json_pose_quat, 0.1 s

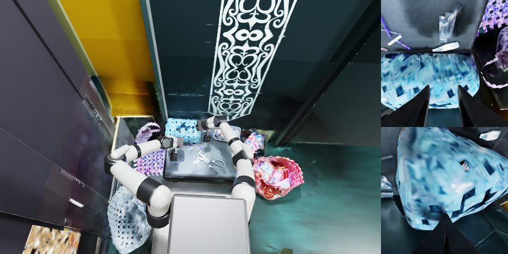R 576 28 113, 26 58 -77, -41 79 45, 0. L 458 153 112, 47 4 -88, -2 100 3, 36. Camera -149 21 1340, 51 3 -86, 6 -100 0
{"right": {"position": [0.576, 0.028, 0.113], "rotation": [0.192, -0.164, 0.927, 0.278], "gripper": 0.000}, "left": {"position": [0.458, 0.153, 0.112], "rotation": [0.244, -0.006, 0.970, 0.017], "gripper": 0.036}}

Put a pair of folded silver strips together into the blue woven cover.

{"left": {"position": [0.444, 0.157, 0.092], "rotation": [0.124, 0.009, 0.992, 0.009], "gripper": 0.042}}
